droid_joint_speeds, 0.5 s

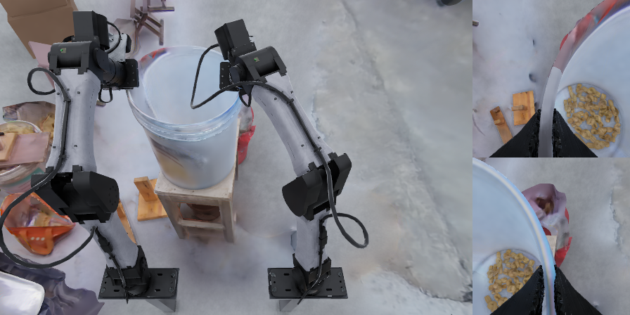R joints 28 109 129 -66 18 22, 444 -47 782, 73 5 -69, 1 -100 -6, 9. L joints 3 102 125 -71 5 0, 441 242 784, 66 -5 -75, -1 -100 6, 10. Camera -165 -41 1296, 57 0 -82, 0 -100 -1

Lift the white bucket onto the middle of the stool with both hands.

[0.00, -0.01, -0.01, 0.01, 0.00, 0.00, 1.00, 0.00, 0.00, 0.00, 0.00, 0.00, 0.00, 1.00]
